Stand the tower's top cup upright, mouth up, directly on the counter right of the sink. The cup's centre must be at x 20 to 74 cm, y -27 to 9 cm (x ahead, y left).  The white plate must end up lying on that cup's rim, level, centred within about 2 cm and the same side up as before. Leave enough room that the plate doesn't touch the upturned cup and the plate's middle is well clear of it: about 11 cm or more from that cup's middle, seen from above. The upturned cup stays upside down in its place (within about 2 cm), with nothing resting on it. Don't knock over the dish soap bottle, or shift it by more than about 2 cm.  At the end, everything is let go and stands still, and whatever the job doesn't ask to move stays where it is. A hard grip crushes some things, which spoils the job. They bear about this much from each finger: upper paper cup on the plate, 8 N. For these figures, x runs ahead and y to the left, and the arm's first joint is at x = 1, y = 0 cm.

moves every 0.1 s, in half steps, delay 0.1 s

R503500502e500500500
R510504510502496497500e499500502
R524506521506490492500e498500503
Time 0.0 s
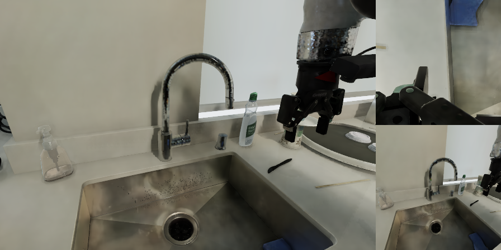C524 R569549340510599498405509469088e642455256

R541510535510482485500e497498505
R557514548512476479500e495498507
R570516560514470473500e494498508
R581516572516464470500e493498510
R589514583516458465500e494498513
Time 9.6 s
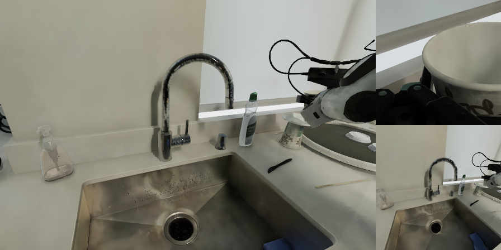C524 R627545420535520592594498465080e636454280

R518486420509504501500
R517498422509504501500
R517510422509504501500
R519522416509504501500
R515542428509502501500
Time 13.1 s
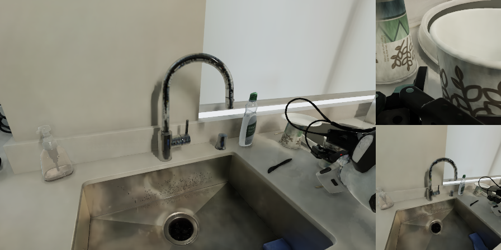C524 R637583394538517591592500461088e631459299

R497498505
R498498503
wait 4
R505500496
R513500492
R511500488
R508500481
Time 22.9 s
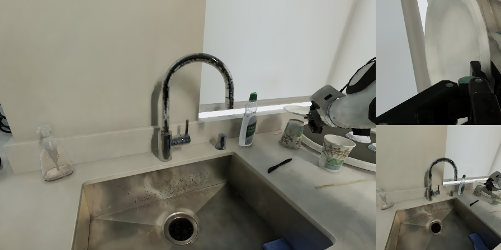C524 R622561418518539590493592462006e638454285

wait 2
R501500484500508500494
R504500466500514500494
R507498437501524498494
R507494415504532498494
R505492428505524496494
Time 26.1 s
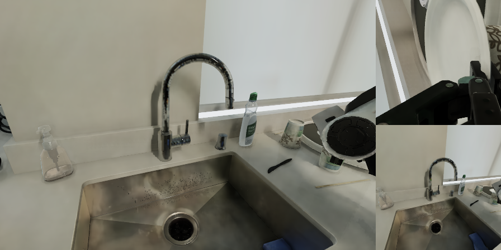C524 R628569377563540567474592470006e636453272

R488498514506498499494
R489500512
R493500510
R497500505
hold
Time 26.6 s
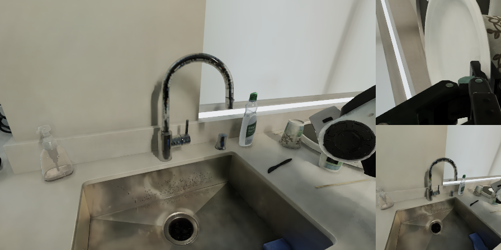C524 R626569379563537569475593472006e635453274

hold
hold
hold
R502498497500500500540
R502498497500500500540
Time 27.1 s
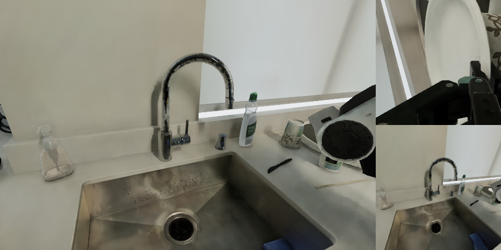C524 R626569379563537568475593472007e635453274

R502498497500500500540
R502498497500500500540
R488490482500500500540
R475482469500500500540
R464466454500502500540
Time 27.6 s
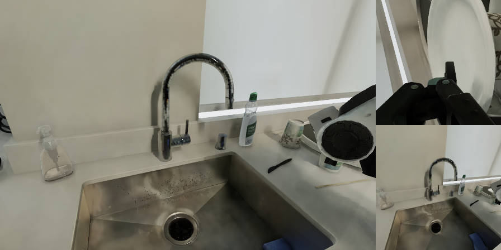C524 R625569379563537569475593472052e635453274

R460454446500502500531
R460432441498500499522
R463418444498500499512
R472420449
R480426455
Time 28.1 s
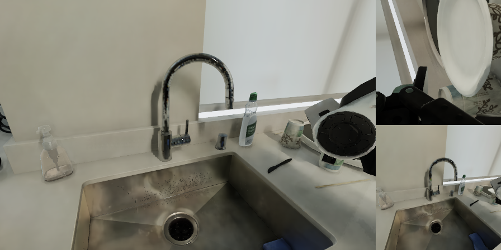C524 R616560371563536569475593474088e637453266

R493452468
R503474478
R510492485
R511500488494502498500
R510502490494500498500
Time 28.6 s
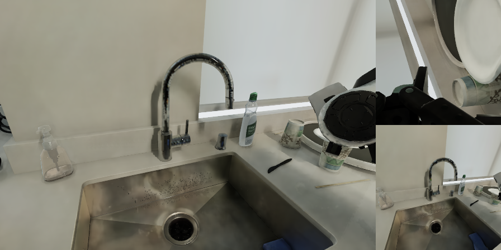C524 R614552368563536570475593475088e642454258

R508502488494500498500
R506500492
R505500493
hold
hold
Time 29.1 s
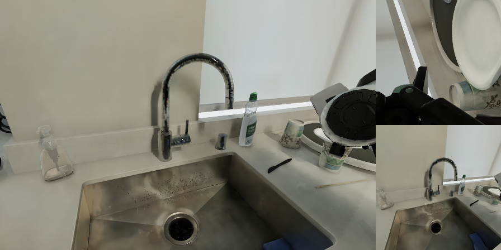C524 R615553366563536568476593473088e643454257

hold
R496502502
R496504502
R496504502
R496504502
hold
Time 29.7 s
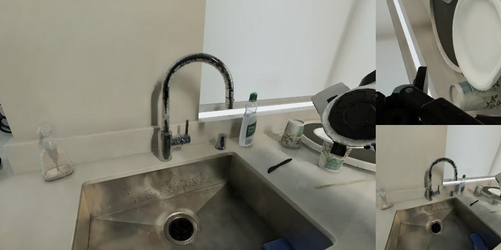C524 R615552366563537568476593473088e643454256

hold
hold
hold
hold
hold
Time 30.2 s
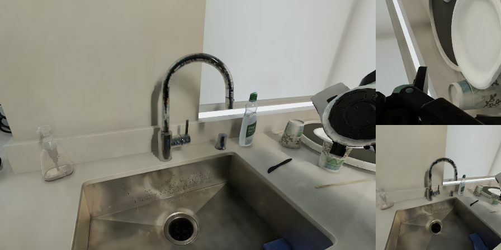C524 R615553366563537569476593472088e643454256

hold
hold
hold
hold
hold
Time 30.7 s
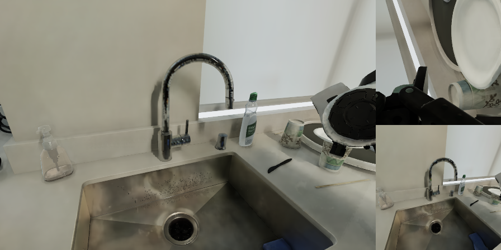C524 R615553366563537569476593472088e643454256

done
